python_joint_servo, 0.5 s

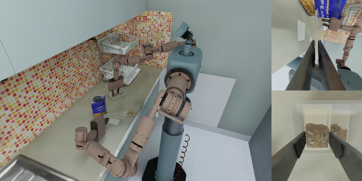R joints -15 110 47 -6 28 75 56, 589 -111 43, 16 -9 -98, -49 -87 0, 49. L joints -107 -42 122 -88 -123 62 -6, 431 295 129, 11 -94 -33, 15 -31 94, 5. Camera -70 995 951, 31 -76 -56, -93 -38 0
right.servo_j([-0.265, 1.922, 0.820, -0.110, 0.484, 1.301, 0.985])
right.gripper.move(0.049)
left.servo_j([-1.870, -0.726, 2.137, -1.533, -2.155, 1.091, -0.104])
left.gripper.move(0.005)

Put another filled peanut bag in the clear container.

right.servo_j([-0.285, 1.920, 0.954, -0.103, 0.347, 1.280, 0.971])
right.gripper.move(0.044)
left.gripper.move(0.000)
